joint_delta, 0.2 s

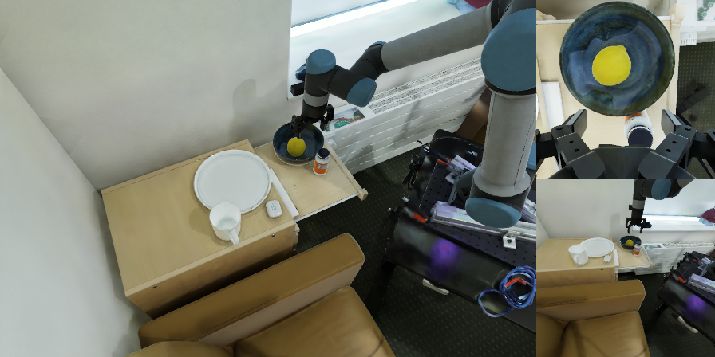R joints -186 -68 110 -132 -90 31, 559 72 157, -1 0 -100, -60 -80 0, 81. Camera 306 805 1042, 27 -47 -84, -87 -49 0

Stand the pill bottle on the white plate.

R512435574490500477499
